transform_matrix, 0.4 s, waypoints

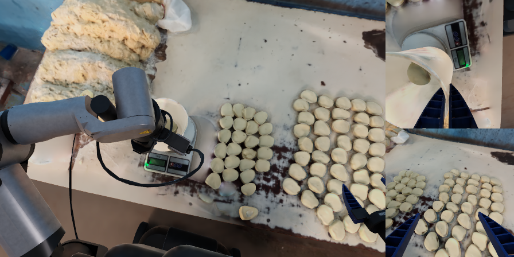R 341 -408 212, 76 32 -57, 39 -92 0, 102. L 339 170 174, 0 0 -100, -99 17 0, 6. Camera 191 19 892, 28 7 -96, 24 -97 0
right matrix: 0.524 0.386 0.759 0.341 0.222 -0.922 0.316 -0.408 0.822 0.003 -0.569 0.212; gripper: 0.102
left matrix: -0.172 -0.985 -0.005 0.339 -0.985 0.172 -0.004 0.170 0.004 0.004 -1.000 0.174; gripper: 0.006

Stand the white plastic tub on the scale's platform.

left matrix: -0.173 -0.985 0.001 0.348 -0.985 0.173 -0.004 0.152 0.003 -0.001 -1.000 0.140; gripper: 0.000
